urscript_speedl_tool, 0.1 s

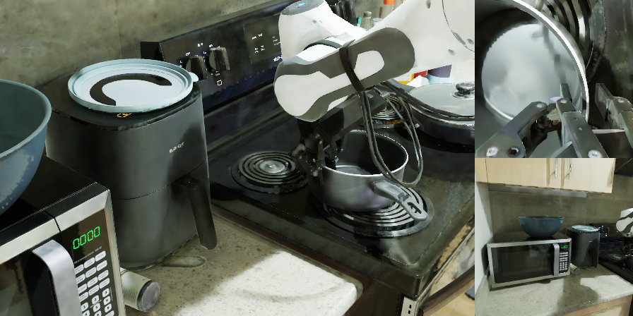R 167 565 961, 19 97 13, -78 23 -58, 31. Camera 648, 0 48 88, 100 0 0

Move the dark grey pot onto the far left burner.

speedl(in_tool([-0.002, -0.006, 0.004, 0.06, 0.00, 0.01]), a=5)
rq_move(255)
